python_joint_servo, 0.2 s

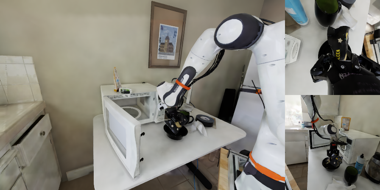R joints -4 20 -16 -130 -26 133 -78, 423 -236 98, -31 -32 -90, -94 24 24, 63. Camera 190 527 544, 58 -76 -29, -79 -61 3
arm.servo_j([-0.073, 0.345, -0.276, -2.261, -0.448, 2.329, -1.370])
arm.gripper.move(0.063)

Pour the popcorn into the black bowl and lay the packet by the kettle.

arm.servo_j([-0.137, 0.251, -0.227, -2.281, -0.249, 2.283, -1.516])
arm.gripper.move(0.023)
